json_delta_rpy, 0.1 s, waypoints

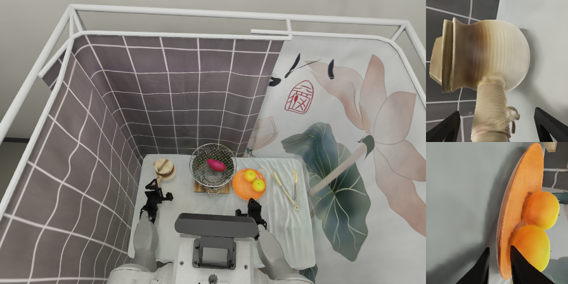R 442 -212 22, 86 9 -50, 49 6 87, 21. L 487 326 74, 93 0 -37, -36 -19 -91, 75. Camera 46 9 1389, 49 1 -87, 5 -100 2

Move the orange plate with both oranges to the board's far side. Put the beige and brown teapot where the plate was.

{"right": {"position": {"x": 11.9, "y": 2.6, "z": -2.0}, "rotation": {"roll": 0.7, "pitch": -0.2, "yaw": -0.3}, "grip": 0.00}, "left": {"position": {"x": 14.0, "y": 0.7, "z": -4.0}, "rotation": {"roll": -0.2, "pitch": 0.1, "yaw": 0.3}, "grip": 0.37}}
